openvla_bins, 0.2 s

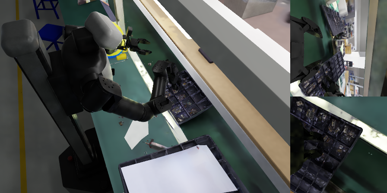R 231 -66 1442, 37 45 82, 49 -84 24, 24. L 50 -352 1502, 96 9 26, 9 79 -61, 92. Camera 1175, 0 -63 -78

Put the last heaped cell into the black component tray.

128 128 128 128 128 128 68 128 128 128 128 128 128 255
